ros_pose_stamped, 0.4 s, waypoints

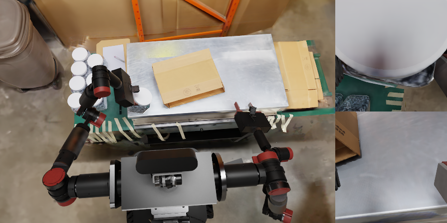R 333 -398 230, 89 9 -44, -3 -97 -25, 70. L 379 130 323, 3 -26 -97, -99 -13 0, 67. Camera -6 -3 1303, 29 -2 -96, -7 -100 0
right_pose: {position: {x: 0.3325, y: -0.3984, z: 0.2300}, orientation: {x: -0.845, y: 0.081, z: -0.519, w: 0.100}}
right_gripper: {position: 0.0700}
left_pose: {position: {x: 0.3793, y: 0.1303, z: 0.3232}, orientation: {x: 0.744, y: -0.655, z: 0.098, w: 0.088}}
left_gripper: {position: 0.0670}

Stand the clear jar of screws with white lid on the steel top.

right_pose: {position: {x: 0.4062, y: -0.3821, z: 0.3152}, orientation: {x: -0.873, y: -0.126, z: -0.463, w: 0.084}}
left_pose: {position: {x: 0.3727, y: 0.1204, z: 0.3048}, orientation: {x: 0.707, y: -0.694, z: 0.096, w: 0.101}}
left_gripper: {position: 0.0498}
